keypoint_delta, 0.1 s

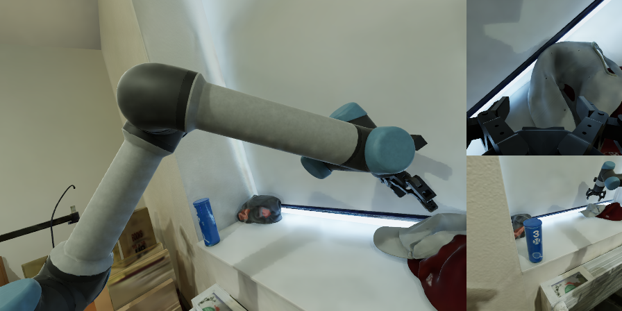R 416 237 490, 44 90 5, -13 12 -98, 85. Camera 369, 0 0 100, 96 27 0

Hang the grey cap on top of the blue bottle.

R502502500498502495499501504
